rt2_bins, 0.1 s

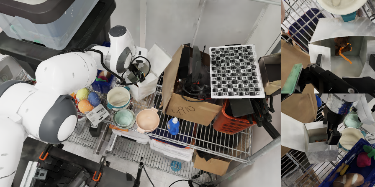R 793 -96 143, 18 -13 -98, 55 84 -2, 88. Camera 158 -366 1038, 51 20 -84, 37 -93 1

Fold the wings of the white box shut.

0 128 128 128 128 128 128 0
